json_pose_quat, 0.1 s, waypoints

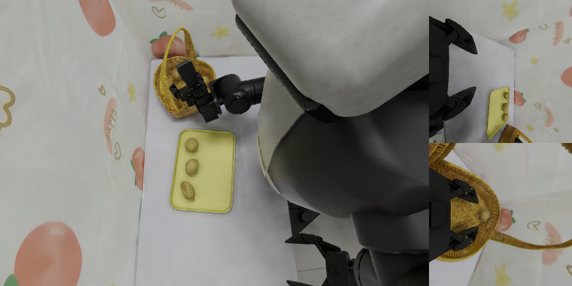R 278 -383 80, 31 -78 -53, -90 -42 9, 68. L 27 263 115, 80 -12 -58, -14 -99 1, 92. Camera 207 134 808, -3 -32 -95, -99 10 0
{"right": {"position": [0.278, -0.383, 0.080], "rotation": [0.291, 0.750, -0.452, 0.385], "gripper": 0.068}, "left": {"position": [0.027, 0.263, 0.115], "rotation": [0.038, 0.888, -0.061, 0.454], "gripper": 0.092}}

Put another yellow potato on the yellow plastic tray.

{"right": {"position": [0.288, -0.408, 0.060], "rotation": [0.290, 0.754, -0.448, 0.384], "gripper": 0.070}, "left": {"position": [0.027, 0.263, 0.116]}}
